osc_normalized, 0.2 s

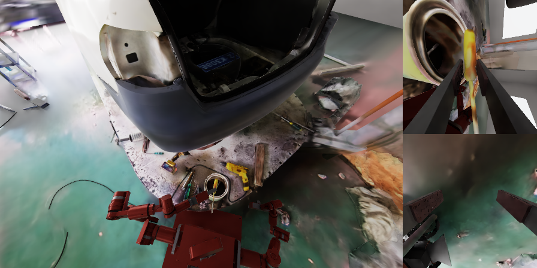R 376 -400 -307, 2 2 -100, 2 -100 -2, 94. L 349 16 194, 60 -69 -41, 13 -41 90, 21. Base. Head 28 24. Camera 177 53 1093, 53 12 -84, 22 -98 -1

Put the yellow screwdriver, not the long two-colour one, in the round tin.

[0.000, 0.000, 0.000, 0.000, 0.000, 0.000, -1.00, 0.019, -0.030, -0.042, -0.018, 0.162, 0.090, 1.00, 0.000, 0.000, 0.000, 0.000, 0.000]
